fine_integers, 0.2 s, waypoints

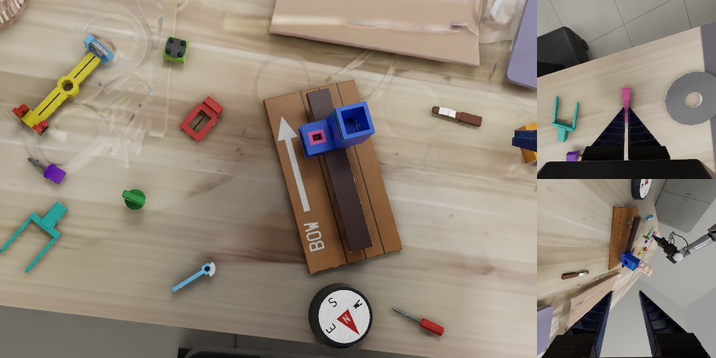R 327 -140 153, 9 88 -46, -40 45 80, 50. L 184 541 14, -26 5 -97, 28 96 -3, 7. Camera 126 220 847, 17 -10 -98, 9 -99 12
32683,-14024,15350,-4413,24267,14408,5000,18368,54117,1390,-4070,-28495,-122,715

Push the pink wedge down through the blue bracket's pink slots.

31988,-11838,15787,-6389,23936,13688,3048,18388,53998,3372,-4233,-28496,-116,0
